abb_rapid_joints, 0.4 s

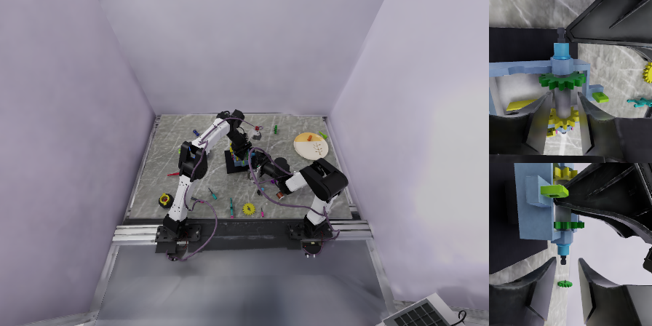R joints 31 101 26 63 -16 -84, 363 -69 106, 66 72 -20, 25 4 97, 32. L joints -31 136 129 -73 33 45, 372 5 100, -16 -53 -83, -96 -13 26, 36. Camera -196 22 937, 53 -3 -85, -2 -100 2
T_ROB_R: MoveAbsJ [31.2,101.4,26.2,62.5,-15.6,-84.2], vmax, fine, tool0;
T_ROB_R: g_MoveTo 31.9;
T_ROB_L: MoveAbsJ [-30.8,136.2,128.7,-73.4,32.5,45.0], vmax, fine, tool0;
T_ROB_L: g_MoveTo 35.7;

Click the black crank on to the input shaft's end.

T_ROB_R: MoveAbsJ [31.7,74.6,32.4,11.2,-19.1,-88.8], vmax, fine, tool0;
T_ROB_R: g_MoveTo 45.8;
T_ROB_L: MoveAbsJ [-30.6,136.2,128.9,-73.3,32.5,45.0], vmax, fine, tool0;
T_ROB_L: g_MoveTo 36.4;
